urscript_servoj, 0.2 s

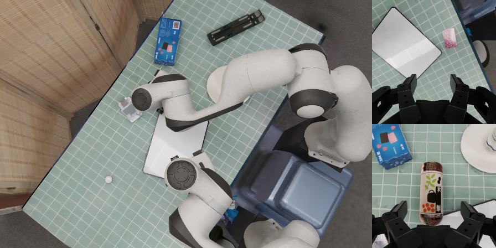R joints 5 40 28 -86 -39 107 89, 634 -31 144, 1 -38 -93, -100 -2 -1, 85. L joints -5 -26 0 -142 0 114 69, 397 213 311, -2 0 -100, -87 49 1, 55. Camera 388 215 1371, 10 -14 -99, -84 -55 0
servoj([0.0814, 0.6986, 0.4800, -1.4945, -0.6870, 1.8620, 1.5527]) # right
rq_move(1) # right
servoj([-0.0848, -0.4619, 0.0012, -2.4745, -0.0046, 1.9926, 1.2075]) # left
rq_move(91) # left

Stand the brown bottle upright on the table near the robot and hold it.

servoj([0.0687, 0.7179, 0.4932, -1.4782, -0.6661, 1.8855, 1.5305]) # right
servoj([-0.0870, -0.5000, -0.0017, -2.5236, -0.0053, 2.0246, 1.2007]) # left
